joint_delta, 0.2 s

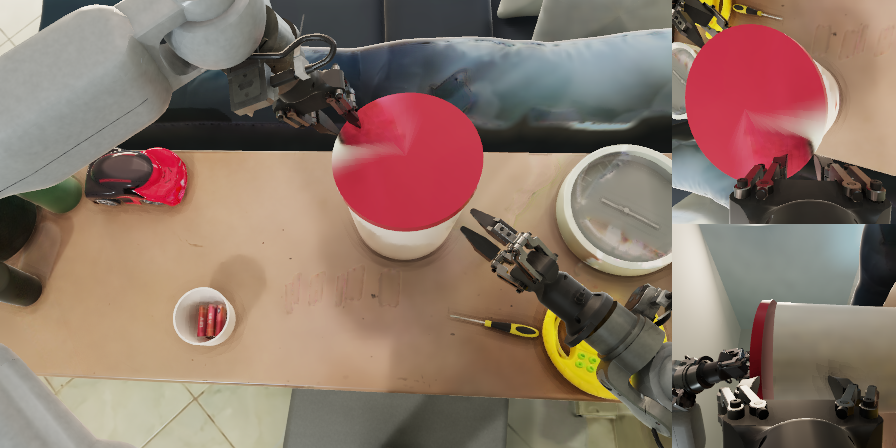R joints 94 -39 -151 125 133 -27 -5, 397 -56 166, 55 84 5, 3 4 -100, 80. L joints 122 43 -99 -97 -15 -30 66, 494 118 212, 10 -36 -93, -23 90 -37, 32. Camera 156 19 876, 29 13 -95, 15 -98 -9

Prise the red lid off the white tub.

R477527537528535509529487 L502498504499501501503499
